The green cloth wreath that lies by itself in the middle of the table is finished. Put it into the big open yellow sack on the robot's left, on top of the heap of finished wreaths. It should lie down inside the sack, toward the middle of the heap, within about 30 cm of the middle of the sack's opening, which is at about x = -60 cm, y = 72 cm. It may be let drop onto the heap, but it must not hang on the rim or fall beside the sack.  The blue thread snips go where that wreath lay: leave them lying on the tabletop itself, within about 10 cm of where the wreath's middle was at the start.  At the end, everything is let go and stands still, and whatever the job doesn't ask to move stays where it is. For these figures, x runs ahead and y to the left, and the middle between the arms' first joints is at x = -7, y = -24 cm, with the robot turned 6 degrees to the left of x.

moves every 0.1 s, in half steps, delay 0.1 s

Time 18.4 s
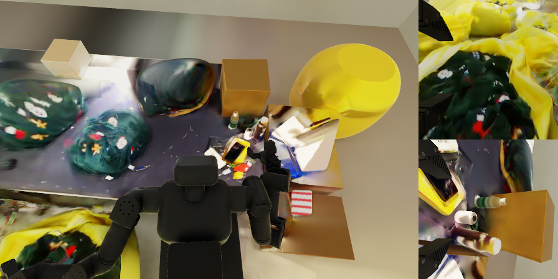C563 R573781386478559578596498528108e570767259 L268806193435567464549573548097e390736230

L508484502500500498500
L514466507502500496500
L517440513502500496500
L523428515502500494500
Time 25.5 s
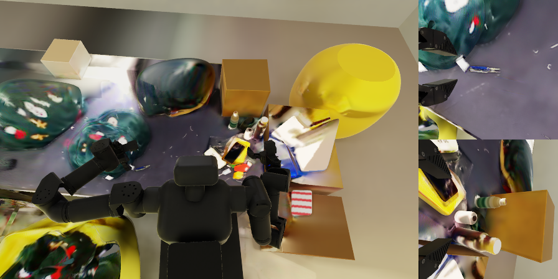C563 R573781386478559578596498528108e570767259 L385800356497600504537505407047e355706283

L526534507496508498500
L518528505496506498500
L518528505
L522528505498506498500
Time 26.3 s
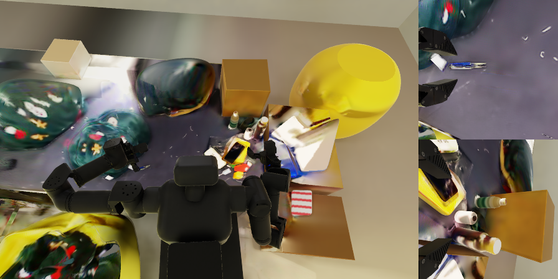C563 R573781386478559578596498528108e570767259 L392809358499600501530501405047e356711293

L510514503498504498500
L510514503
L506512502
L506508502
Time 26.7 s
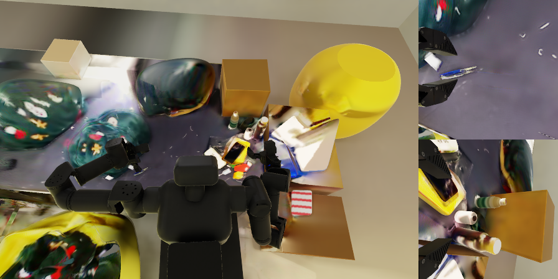C563 R573781386478559578596498528108e570767259 L394812359500600500529500404047e356712295

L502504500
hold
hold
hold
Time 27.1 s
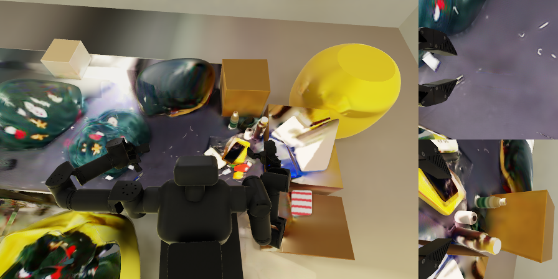C563 R573781386478559578596498528108e570767259 L394812359500600500528500404047e356712296

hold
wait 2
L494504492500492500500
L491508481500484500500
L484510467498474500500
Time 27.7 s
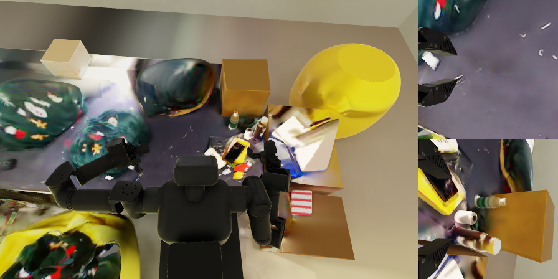C563 R573781386478559578596498528108e570767259 L394813358500600500532500405047e356712295

L482510459500468500500
L478510457500464502500
L478510455500462502500
L478516461502466500500
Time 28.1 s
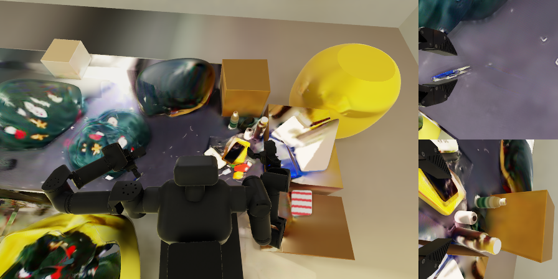C563 R573781386478559578596498528108e570767259 L391816349500600499554499416047e356710291

L480518467502470500500
L483516473500478500500
L491518489500490500500
L494522498
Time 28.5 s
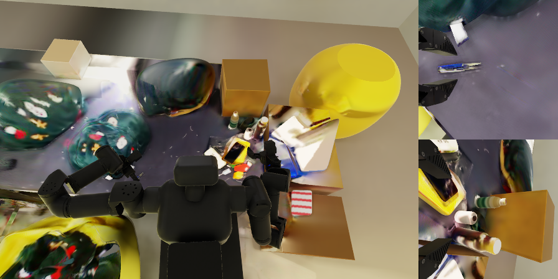C563 R573781386478559578596498528108e570767259 L388820343500600500569500427047e355709286

L500520498500498500500
L500518498
L500512498
L500512498
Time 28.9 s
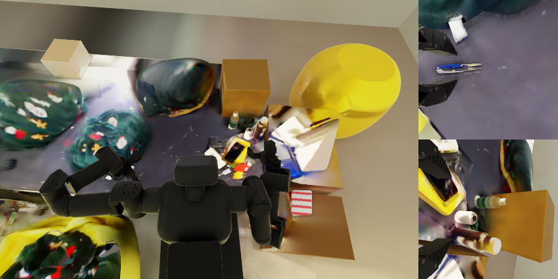C563 R573781386478559578596498528108e570767259 L387824342500600500570499428047e355710287

L500514502
L500516502
L500510500
L500504500500498500460
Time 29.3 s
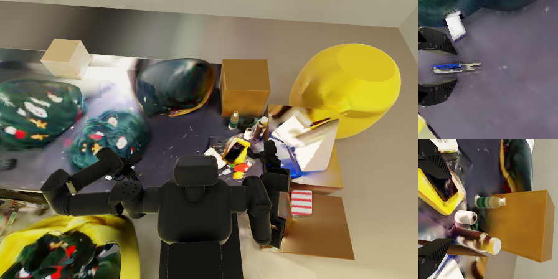C563 R573781386478559578596498528108e570767259 L387826342500600500570500428047e355710288

L500500502500500500460
L500500502500500500462
L500500502500500500481
L500500502500500500488
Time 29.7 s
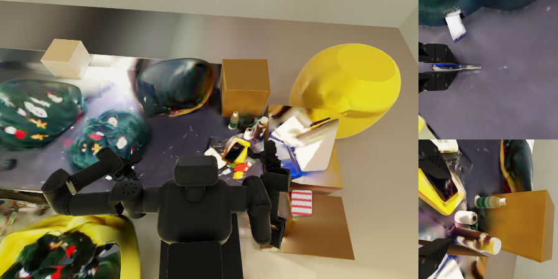C563 R573781386478559578596498528108e570767259 L387827342500600499570499429013e355710289

L500500502500500500488
L500500502500500500488
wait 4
L506478508
L509456515
L518428533
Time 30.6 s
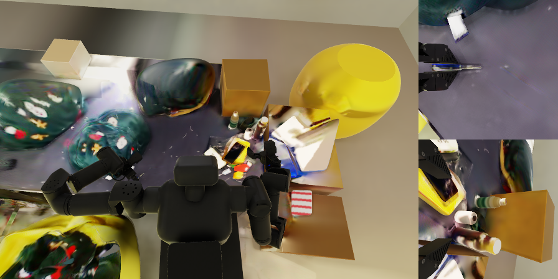C563 R573781386478559578596498528108e570767259 L388824342500600498570499429013e355710289

L520412539
L529428556
L537452564
L535464560
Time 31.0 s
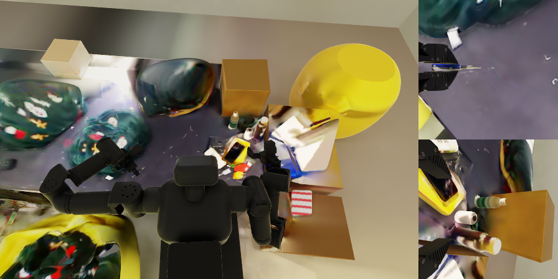C563 R573781386478559578596498528108e570767259 L393811349500600498570498429013e356709293

L535480562
L536494566
L539500564
L537500564
